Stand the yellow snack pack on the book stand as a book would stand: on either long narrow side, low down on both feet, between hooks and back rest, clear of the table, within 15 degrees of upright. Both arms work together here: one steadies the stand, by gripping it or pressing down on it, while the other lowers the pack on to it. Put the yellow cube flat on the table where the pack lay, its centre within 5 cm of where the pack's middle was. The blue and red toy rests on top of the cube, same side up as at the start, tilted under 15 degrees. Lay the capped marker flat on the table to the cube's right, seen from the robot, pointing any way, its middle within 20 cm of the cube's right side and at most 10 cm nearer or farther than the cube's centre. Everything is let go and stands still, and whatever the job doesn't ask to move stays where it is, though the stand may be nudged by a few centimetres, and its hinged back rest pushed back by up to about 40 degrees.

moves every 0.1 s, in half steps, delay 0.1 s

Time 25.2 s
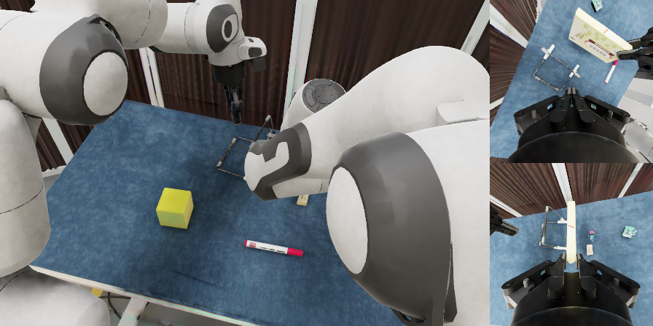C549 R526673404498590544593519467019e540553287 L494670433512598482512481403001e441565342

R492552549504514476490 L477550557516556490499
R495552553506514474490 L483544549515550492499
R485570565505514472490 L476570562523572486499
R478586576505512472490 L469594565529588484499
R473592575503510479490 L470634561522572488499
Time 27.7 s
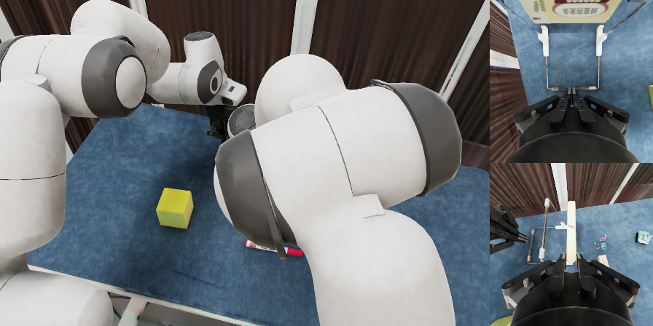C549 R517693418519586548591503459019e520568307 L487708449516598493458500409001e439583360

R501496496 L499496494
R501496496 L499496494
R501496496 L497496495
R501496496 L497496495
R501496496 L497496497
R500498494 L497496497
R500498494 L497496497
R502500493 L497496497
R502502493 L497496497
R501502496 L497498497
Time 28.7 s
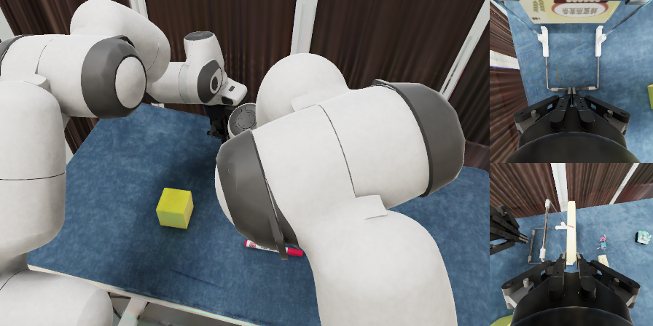C549 R517693418518586548591504459019e520567307 L487707449516598493458500409001e439583360

L497500497
L499502496
L499502496
hold
hold
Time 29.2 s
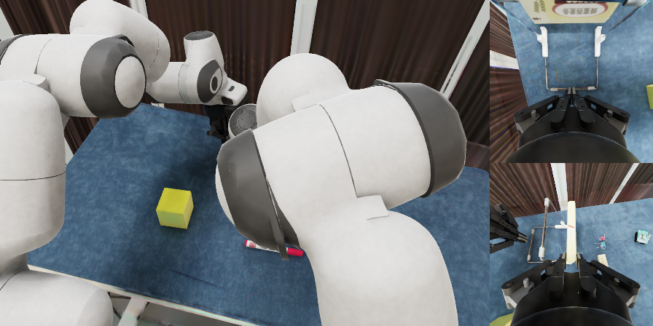C549 R517693418518586548591503459019e521567307 L487707449516598492458500409001e439582360

L500510500
L502522501
L502530501
L503538505
L506538509
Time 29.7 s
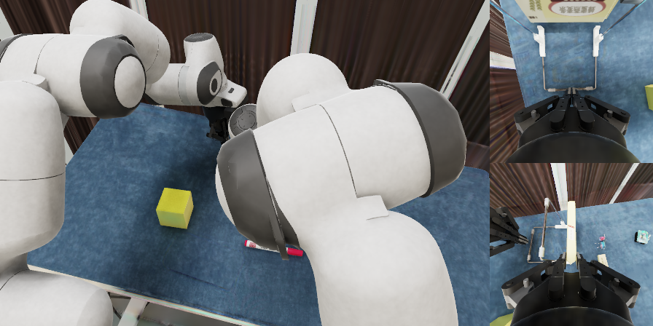C549 R517693418518586548591503459019e521567307 L486708447516598492458499409001e439582360

L507540511
L508540515
L508540515
L508540515
L508540515
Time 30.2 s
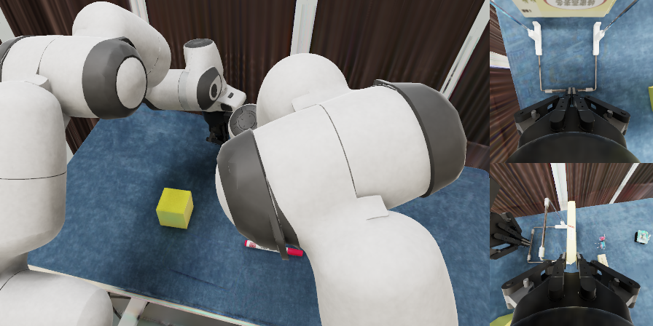C549 R517693418518586548591503459019e521567307 L486712446516598491458499409001e439584361

L507540511
L504540509
L504534509
L505528511
L507524513
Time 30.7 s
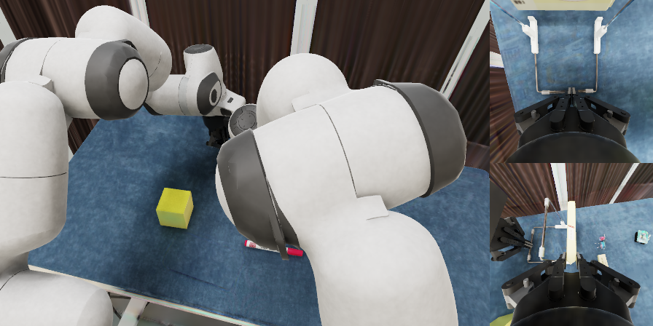C549 R517693418518586548591503459019e521567307 L486715446516598491459499409001e439585362

L507522513
L507522513
L507522513
L507522511
L506522509
L506522509
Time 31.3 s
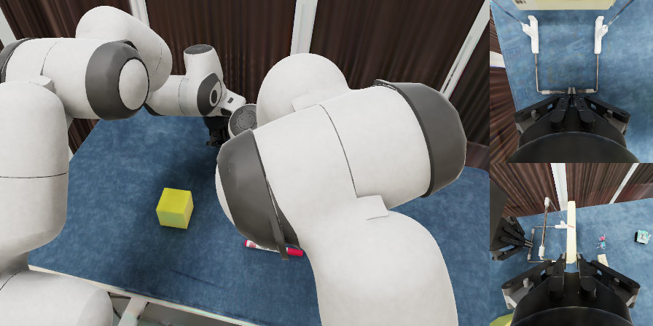C549 R517693418518586548591504459019e520567307 L486715446516598492459500409001e439585362

L506522507
R494502508 L503524503
R489506513 L500526500
R482512519500502498490 L499528496
R481520521 L496530493
R483528523 L496530493
R487536524 L496530493
R495540522 L496530493
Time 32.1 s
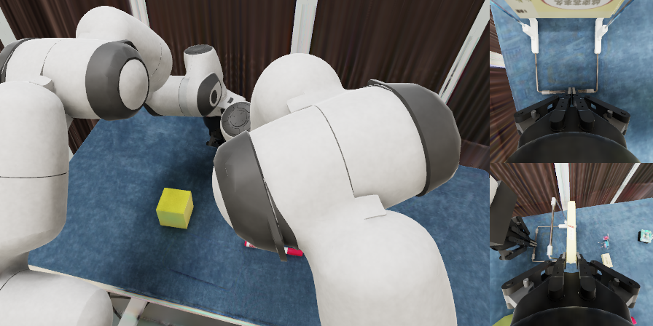C549 R513693419518586548591503459019e520568307 L486715446516598493458500409001e439585362

R500542518 L496530493
R502540516 L496530493
R501538514 L496530493
R501536514 L496530493
R499536513 L496530493
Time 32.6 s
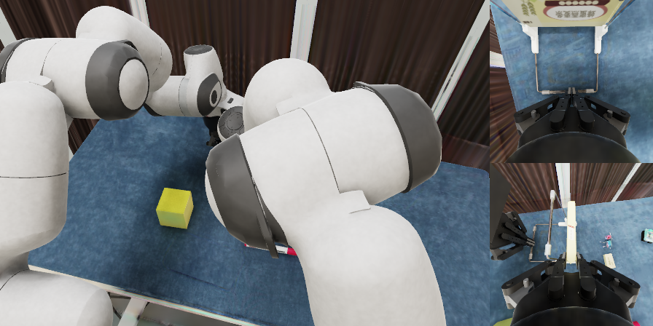C549 R513697419520586547591501459019e518571310 L486715446516598493458500409001e439585362

R499536513 L496530493
R499536511 L496530493
R499530511 L496530493
R499524513 L496530493
R500520515 L496530493
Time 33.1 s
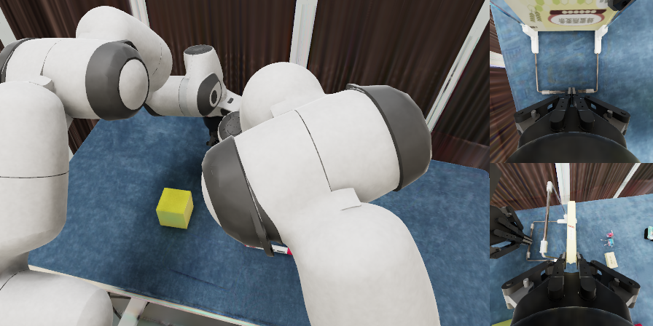C549 R513700419520586546591501459019e516572311 L486715446516598493458500409001e439585362

R500518515 L496530493
R500518515 L496530493
R500518515 L496530493
R499516513 L496530493
R498514509 L496530491
R497514505 L495530489
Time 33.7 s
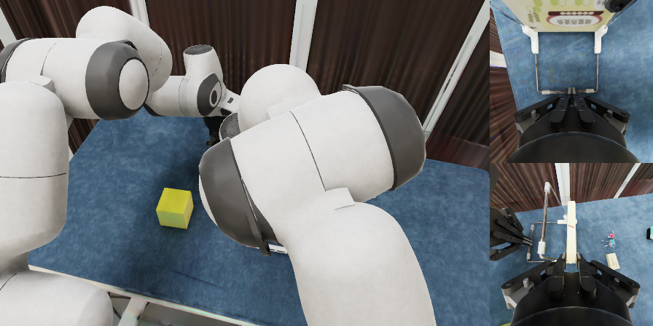C549 R513701420519586547591503458019e516573311 L486715447516598493458501409001e439585362

R497514503 L495530489
R497514503 L497530488
R497514503 L497530488
R499510502 L497530488
R498506500 L497530488
R500502500 L497530488
R500498498 L497530488
R500498498500500498514 L497530488
R500498498500500498511 L497530488
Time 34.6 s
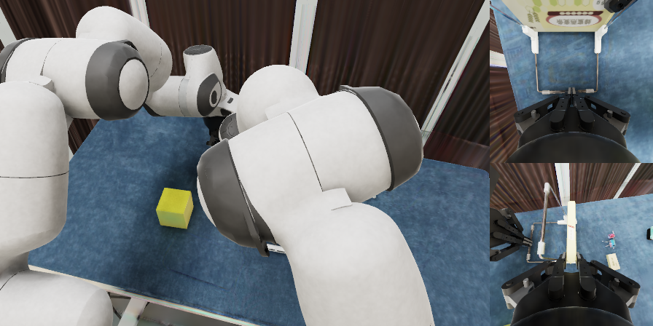C549 R513701420519586548591503458019e515573311 L486715447516599494458501409001e439585362

R500498498500500498511 L497530488
R500498498500500498505 L497530488
R501496498 L497530488
R503496495 L497530488
R505496495 L497530488
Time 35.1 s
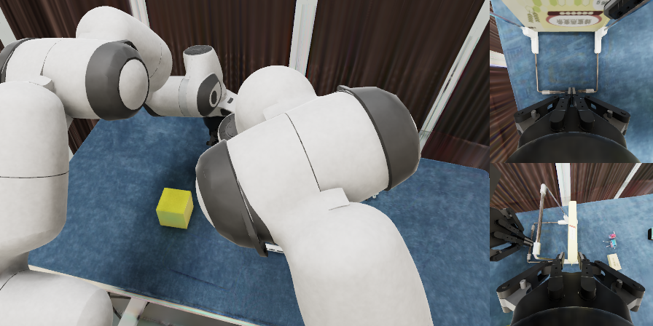C549 R512701421520586548591503458030e515574312 L486715447516599494458501409001e439585362

R505496495 L497530488
R505496495 L497530488
R505496495 L497530488
R503496495 L497530488
R501496498 L497530488
R498484492 L497530488
R497472486 L497530488
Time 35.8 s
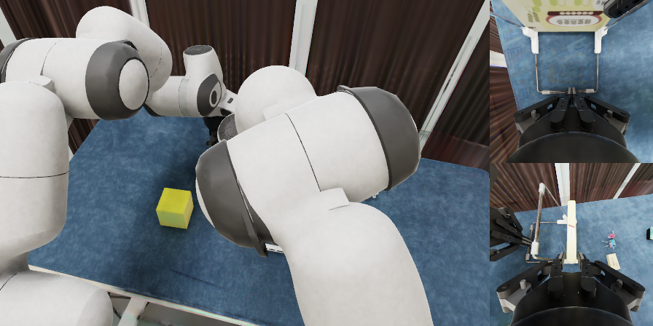C549 R513701420520586547591502458030e515573311 L486715447516599494458501409001e439585362

R491452473 L497516488
R486436462 L497504488
R486424452 L497472488499498502499
R487418448497500505500 L497440488499496502499
R476406446492496510540 L472404486499490502499
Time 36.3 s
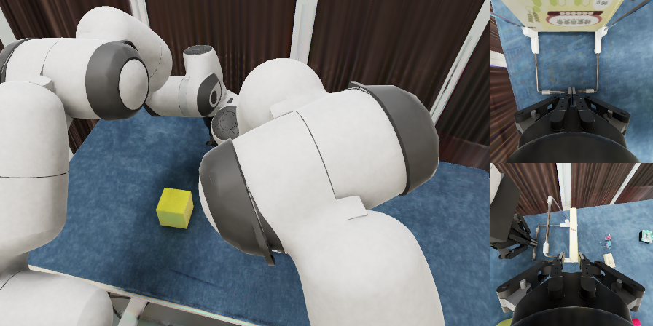C549 R511693419521585548591501458030e517569306 L486714447516599494458501409001e439584361

R464398447487490514540 L447370484497486505499
R420426435475480525540 L400368478498476507499
R383456426465472533540 L365380470498468507499
R360488417462470536531 L340404464498466507499
R352510419462470536519 L333424457497466505499
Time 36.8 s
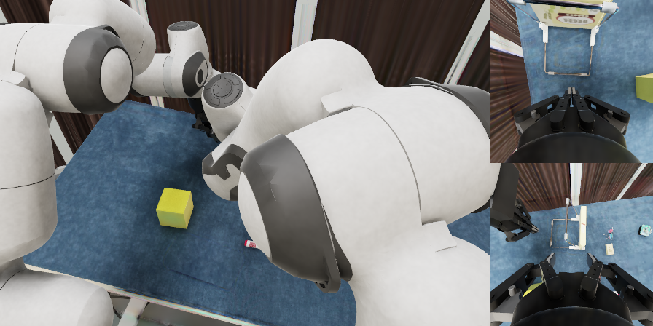C549 R497678411508591540593507464073e526560297 L473698449512599498467502406001e436575354

R351522424463470532506 L337434456497468503499
R351522432463470532500 L345438456497470503499
R355532446463470532500 L352436459496470501499
R357544455461470532500 L354434460496470501499
R391568478473480525500 L354434462496468501499
